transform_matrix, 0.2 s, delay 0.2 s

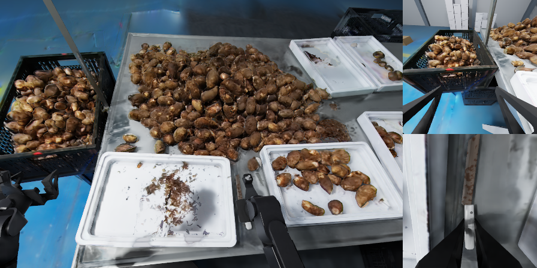R 313 -426 15, 17 1 -99, 6 -100 0, 17. L 445 230 94, 93 0 -36, 1 -100 3, 100. Camera 185 -206 714, 53 -11 -84, -8 -99 8
right matrix: 0.983 0.060 0.172 0.313 0.060 -0.998 0.008 -0.426 0.172 0.002 -0.985 0.015; gripper: 0.017
left matrix: 0.360 0.011 0.933 0.445 0.028 -1.000 0.001 0.230 0.933 0.026 -0.360 0.094; gripper: 0.100

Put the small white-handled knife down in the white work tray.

right matrix: 0.971 0.076 0.225 0.315 0.083 -0.996 -0.022 -0.436 0.223 0.040 -0.974 0.047; gripper: 0.013
left matrix: 0.360 0.011 0.933 0.444 0.029 -1.000 0.000 0.228 0.933 0.027 -0.360 0.093; gripper: 0.099
